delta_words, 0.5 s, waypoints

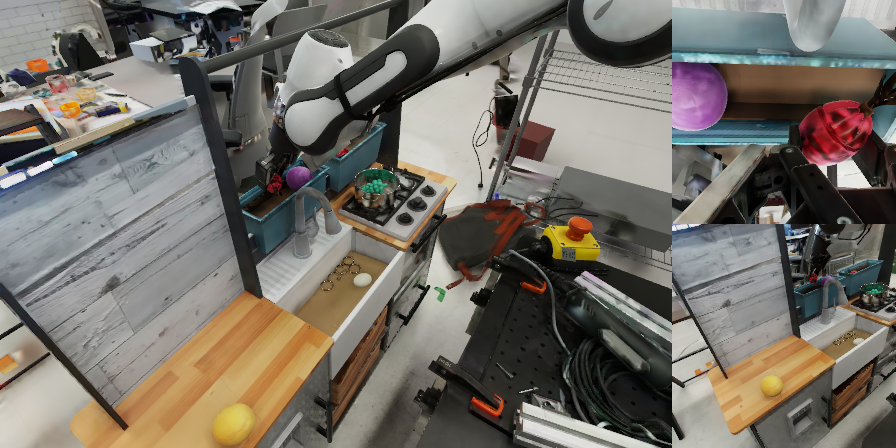R -147 475 706, -39 91 15, -48 -6 -88, 47. Camera 686, 0 65 76, 100 0 0

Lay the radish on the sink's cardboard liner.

R right 30 down 5 near 88 tipaway 2 ccw 7 tipright 7 close 40
